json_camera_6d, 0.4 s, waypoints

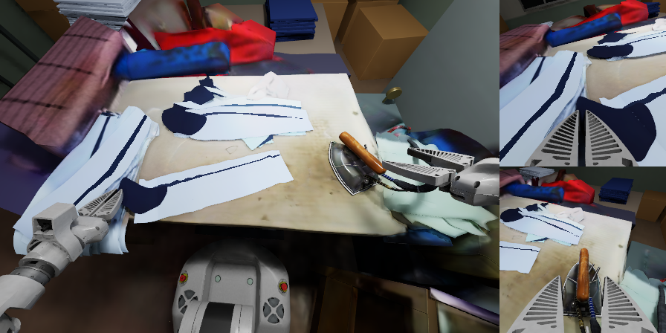R 381 -20 425, -28 -30 91, 91 -39 15, 74. L -427 87 543, -4 -48 87, 99 13 11, 9. Camera 561, -4 -44 -90
{"right": {"position": [0.381, -0.020, 0.425], "rotation": [-0.312, -0.871, -0.379, 0.908, -0.390, 0.149], "gripper": 0.074}, "left": {"position": [-0.427, 0.087, 0.543], "rotation": [0.166, -0.866, -0.473, 0.986, 0.128, 0.111], "gripper": 0.009}}

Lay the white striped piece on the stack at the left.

{"right": {"position": [0.381, -0.019, 0.425], "rotation": [-0.312, -0.871, -0.379, 0.909, -0.390, 0.149], "gripper": 0.075}, "left": {"position": [-0.425, 0.087, 0.543], "rotation": [0.166, -0.866, -0.473, 0.986, 0.128, 0.111], "gripper": 0.001}}
